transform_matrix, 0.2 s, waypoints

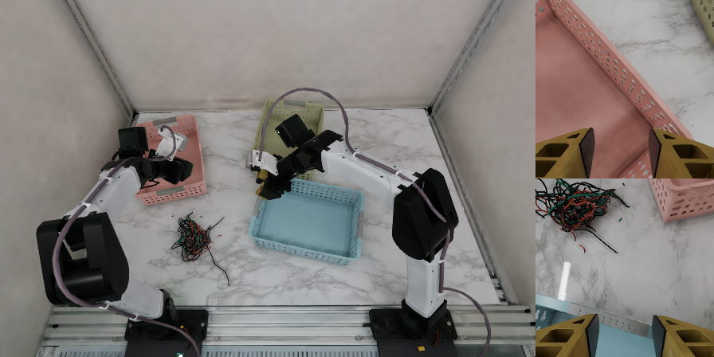R 323 74 140, -6 70 -71, 100 3 -5, 36. L 410 298 128, 61 -33 -72, -46 -89 2, 35. Camera -94 39 834, 54 1 -84, 0 -100 -2
right matrix: 0.013 0.998 -0.062 0.323 0.713 0.034 0.701 0.074 0.702 -0.053 -0.711 0.140; gripper: 0.036
left matrix: 0.647 -0.459 0.609 0.410 -0.321 -0.888 -0.328 0.298 0.692 0.017 -0.722 0.128; gripper: 0.035

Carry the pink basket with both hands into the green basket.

right matrix: -0.023 1.000 -0.003 0.339 0.687 0.018 0.727 0.121 0.727 0.015 -0.687 0.144
left matrix: 0.636 -0.284 0.717 0.413 -0.208 -0.959 -0.195 0.347 0.743 -0.025 -0.669 0.146; gripper: 0.036
